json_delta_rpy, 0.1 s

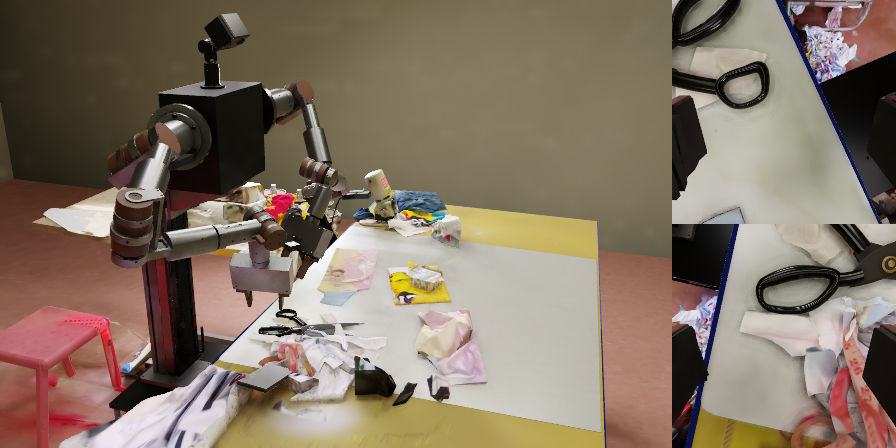R 274 -352 127, -13 36 -92, 97 22 -5, 72. L 248 -133 120, -26 -44 -86, -91 41 7, 72. Camera 941 -1679 873, -32 88 -34, 94 34 0

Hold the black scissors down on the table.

{"done": true}
